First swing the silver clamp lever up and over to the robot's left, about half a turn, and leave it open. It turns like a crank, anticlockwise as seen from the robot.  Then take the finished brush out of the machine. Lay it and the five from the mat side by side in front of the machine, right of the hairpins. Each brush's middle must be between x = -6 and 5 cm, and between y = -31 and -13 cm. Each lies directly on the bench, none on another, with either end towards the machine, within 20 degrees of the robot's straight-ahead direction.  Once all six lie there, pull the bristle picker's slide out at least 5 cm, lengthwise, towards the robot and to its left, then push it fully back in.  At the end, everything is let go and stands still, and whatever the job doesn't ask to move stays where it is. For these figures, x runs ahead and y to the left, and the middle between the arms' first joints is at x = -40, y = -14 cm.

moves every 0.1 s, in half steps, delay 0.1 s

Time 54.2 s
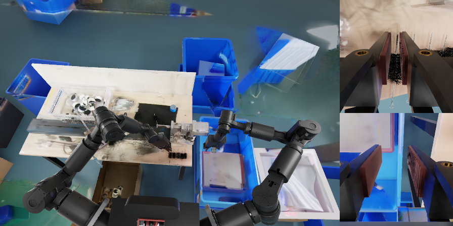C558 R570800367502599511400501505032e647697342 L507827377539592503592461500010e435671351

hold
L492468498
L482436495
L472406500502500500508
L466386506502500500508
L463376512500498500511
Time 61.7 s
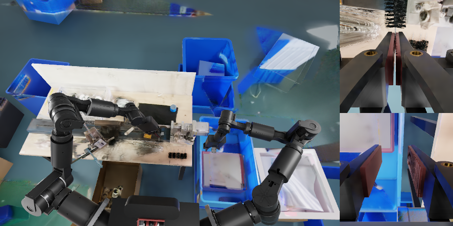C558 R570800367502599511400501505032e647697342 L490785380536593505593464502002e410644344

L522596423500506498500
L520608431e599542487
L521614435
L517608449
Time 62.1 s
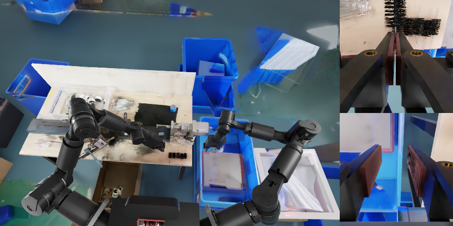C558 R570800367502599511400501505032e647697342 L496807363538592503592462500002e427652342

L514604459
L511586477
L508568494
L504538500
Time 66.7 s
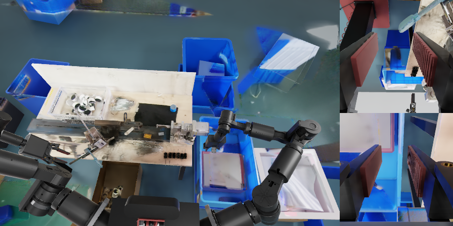C558 R570800367502599511400501505032e647697342 L361771340553585500499500600043e341635294

L439620511500432500500e454542539
L443620511500434500500e450552539
L452598509496444500500
L466578506496458500500
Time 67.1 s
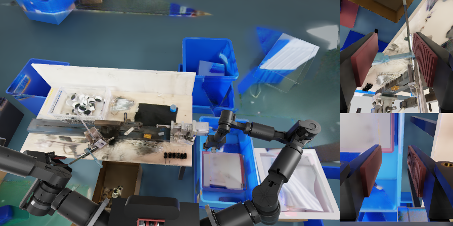C558 R570800367502599511400501505032e647697342 L348796343546585525453500588043e332643300

L482542503500480500500
L500510500
hold
hold
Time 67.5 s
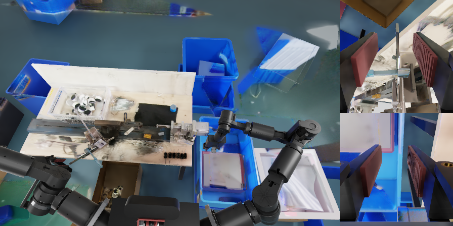C558 R570800367502599511400501505032e647697342 L345803344542585531441500581043e327649302

hold
L508514508500500500494
L515528513500500500494
L521532515500500500486
L523532517500500500491
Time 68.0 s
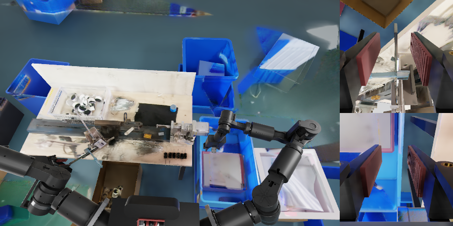C558 R570800367502599511400501505032e647697342 L346806346542585531441499581035e325651304

L523532515500500498487
L521530513498500498493
L513518509498500500475
L504504504500500500481
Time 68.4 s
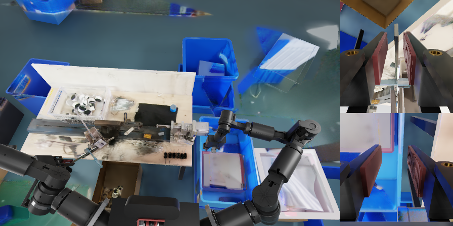C558 R570800367502599511400501505032e647697342 L351813349542585531441500581009e323656307

L500500500500500500492
hold
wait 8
L483500487
L467500476
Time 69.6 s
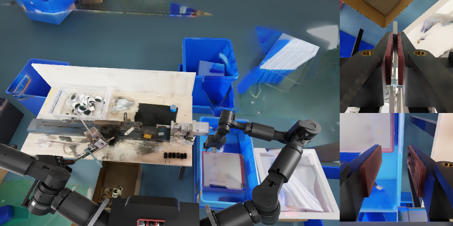C558 R570800367502599511400501505032e647697342 L350813348542585531440501580005e322656308

L458500470
L458500468
L460500470
L462500472
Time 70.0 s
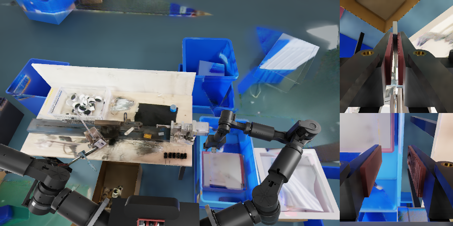C558 R570800367502599511400501505032e647697342 L341813342542586531440500580005e322657308

L479502485
L494502496
hold
hold
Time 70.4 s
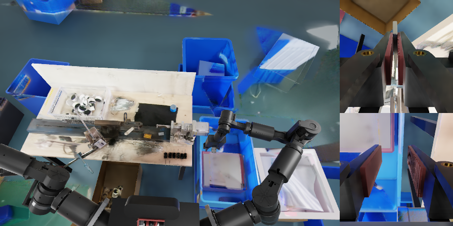C558 R570800367502599511400501505032e647697342 L338813339542586531440500580005e322657308

hold
L519500513
L538500528
L546500534
L546498534
L546498532
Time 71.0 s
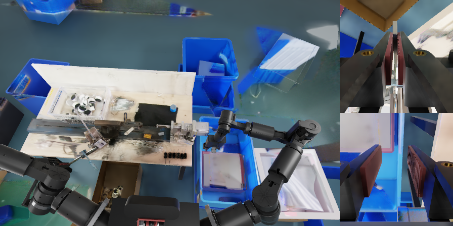C558 R570800367502599511400501505032e647697342 L345813345542585531440501580005e322656308

L544500532
L523500519
L506500506
hold
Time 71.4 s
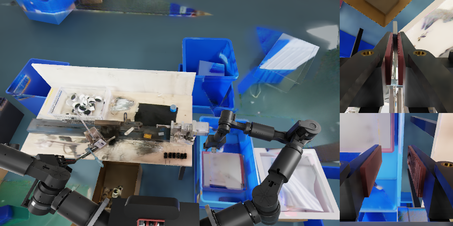C558 R570800367502599511400501505032e647697342 L352813350542585531440501580005e323656308

hold
L500500500
L502500502
L504500504
L504500504
L504500502
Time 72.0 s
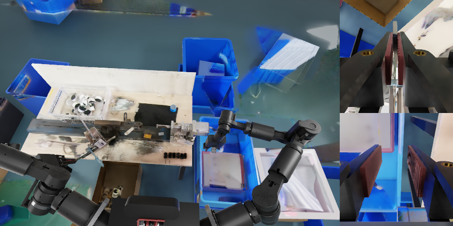C558 R570800367502599511400501505032e647697342 L353813350542585531441501580005e323656308

L502500502
hold
L502500502
L504500504
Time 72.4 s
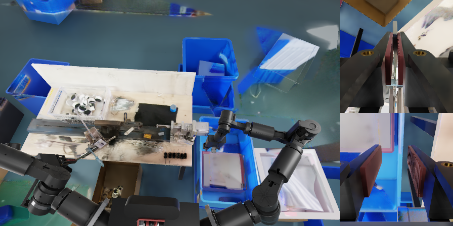C558 R570800367502599511400501505032e647697342 L353813351542585531440500580005e323656308

L500500500
L500500500
hold
L500498500
L500496500
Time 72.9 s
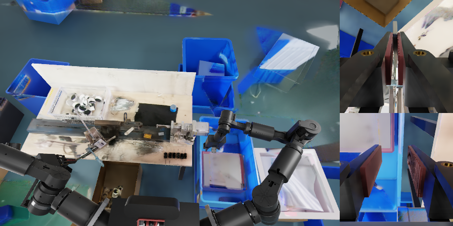C558 R570800367502599511400501505032e647697342 L353813351542586530440501580005e323656308

hold
hold
L500500500500500500520
L500500500500500500520
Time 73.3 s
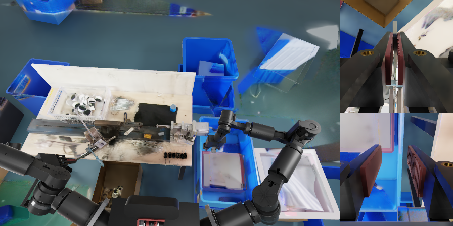C558 R570800367502599511400501505032e647697342 L353813351542586530441500581006e323656308

L500500500500498498517
hold
hold
hold
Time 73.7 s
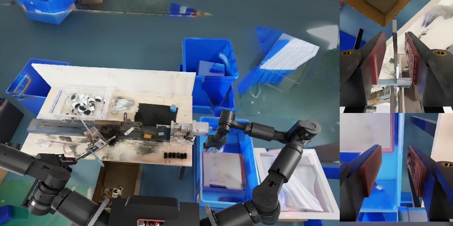C558 R570800367502599511400501505032e647697342 L353812351542585531442500581023e323655307

hold
L487474491500500500509
L473448481500500500509
L467438478500500502515
L467440478500500502510
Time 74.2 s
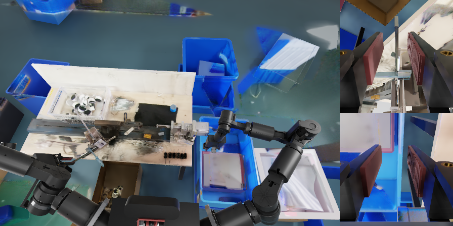C558 R570800367502599511400501505032e647697342 L351806348543585530441500581031e325651304

L479466487500500500507
L492490498
hold
hold
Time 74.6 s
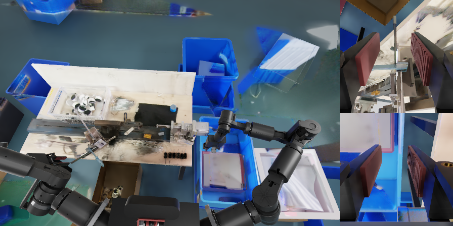C558 R570800367502599511400501505032e647697342 L347800346542585531441500581038e329646300

hold
hold
hold
hold
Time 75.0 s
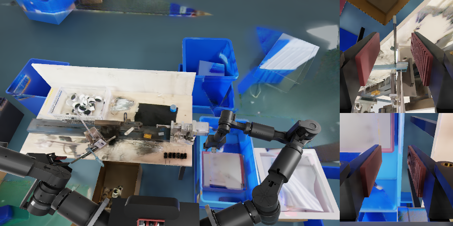C558 R570800367502599511400501505032e647697342 L347800346542585531441500581038e329646301

hold
hold
hold
hold
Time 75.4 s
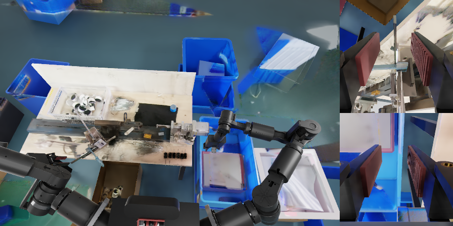C558 R570800367502599511400501505032e647697342 L347800346542585531441500581038e329646301

hold
hold
hold
hold
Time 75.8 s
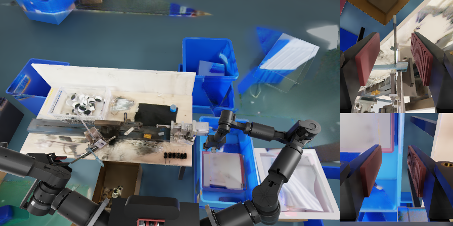C558 R570800367502599511400501505032e647697342 L347800346542585531441500581038e329646301

done
